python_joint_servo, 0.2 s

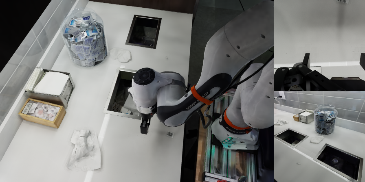R joints 0 -9 15 -155 3 144 12, 368 96 42, -8 -2 -100, 0 100 -2, 88. Camera 320 493 905, 13 -53 -84, -97 -24 0
arm.servo_j([0.001, -0.153, 0.261, -2.712, 0.053, 2.505, 0.203])
arm.gripper.move(0.088)

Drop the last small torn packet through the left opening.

arm.servo_j([0.131, -0.429, 0.259, -2.946, 0.203, 2.463, 0.295])
